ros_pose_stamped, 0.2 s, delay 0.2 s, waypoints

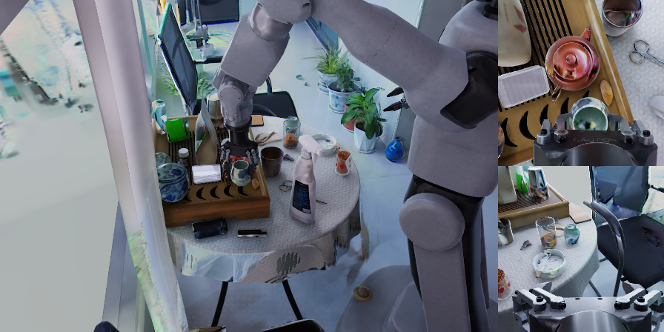R 296 -322 150, 77 23 -59, 28 -96 -1, 101. L 473 219 118, 3 -9 -100, -90 -43 1, 55. Camera -102 963 867, 47 -64 -61, -81 -59 -1
right_pose: {position: {x: 0.2959, y: -0.3219, z: 0.1496}, orientation: {x: -0.883, y: -0.124, z: -0.448, w: 0.068}}
right_gripper: {position: 0.1010}
left_pose: {position: {x: 0.4734, y: 0.2189, z: 0.1180}, orientation: {x: 0.846, y: -0.532, z: 0.037, w: 0.028}}
left_gripper: {position: 0.0546}

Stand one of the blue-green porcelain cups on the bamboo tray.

left_pose: {position: {x: 0.5057, y: 0.2502, z: 0.1119}, orientation: {x: 0.844, y: -0.534, z: 0.039, w: 0.022}}
left_gripper: {position: 0.0356}
